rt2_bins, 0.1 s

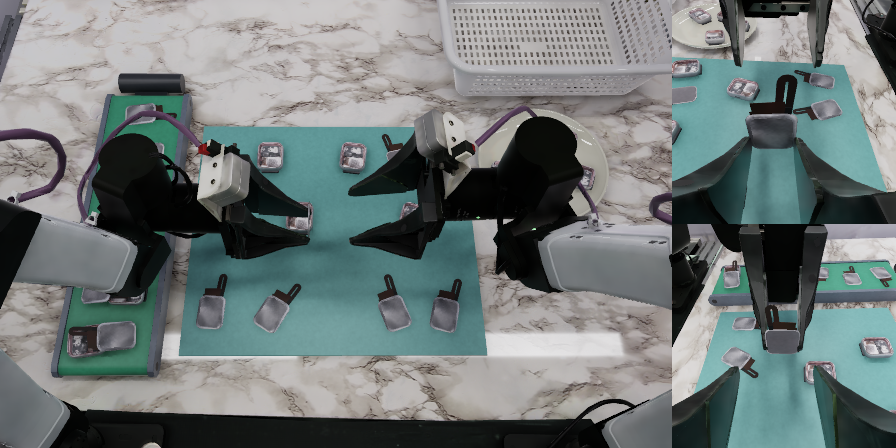R 263 -24 149, -5 100 -2, 100 5 -3, 59. L 263 46 111, 2 -100 -4, -100 -3 5, 34. Camera 7 3 704, 40 0 -92, 2 -100 1

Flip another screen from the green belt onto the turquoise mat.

0 128 131 128 128 128 128 83 128 125 128 128 128 128 188
